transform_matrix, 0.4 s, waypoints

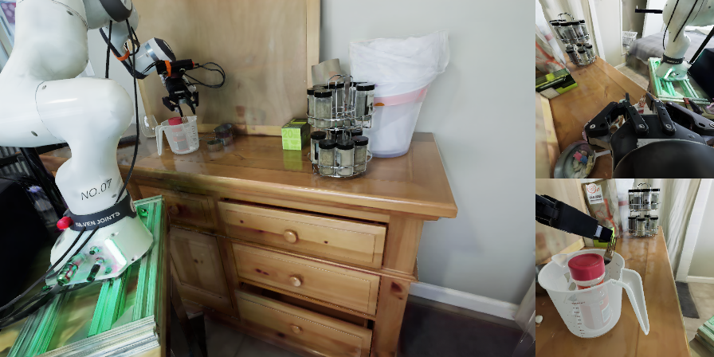R 231 415 158, 9 -86 -50, -99 -11 0, 40. Camera 217 -590 350, 25 85 -46, 94 -32 -10
matrix: 0.055 -0.994 0.095 0.231 -0.495 -0.110 -0.862 0.415 0.867 0.001 -0.498 0.158; gripper: 0.040

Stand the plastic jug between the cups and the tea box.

matrix: 0.056 -0.994 0.096 0.231 -0.495 -0.111 -0.862 0.424 0.867 0.001 -0.498 0.167
